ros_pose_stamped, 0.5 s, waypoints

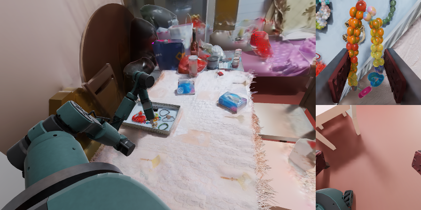R 353 -413 39, 64 1 -77, -1 -100 -3, 86. L 475 607 79, 2 -2 -100, -42 -91 1, 29. Base. Head 52 42. Camera 189 40 668, 42 67 -62, 76 -62 -16
right_pose: {position: {x: 0.3532, y: -0.4127, z: 0.0394}, orientation: {x: -0.940, y: 0.011, z: -0.339, w: 0.010}}
right_gripper: {position: 0.0860}
left_pose: {position: {x: 0.4753, y: 0.6065, z: 0.0789}, orientation: {x: 0.977, y: -0.214, z: 0.010, w: 0.007}}
left_gripper: {position: 0.0295}
base: {forward: 0.0000, left: 0.0000, turn_left: 0.000}
head: {pan: 0.910, tilt: 0.740}

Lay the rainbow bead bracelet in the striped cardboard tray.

left_pose: {position: {x: 0.4745, y: 0.6637, z: 0.0481}, orientation: {x: 0.984, y: -0.176, z: 0.002, w: 0.003}}
left_gripper: {position: 0.0000}
head: {pan: 0.909, tilt: 0.741}
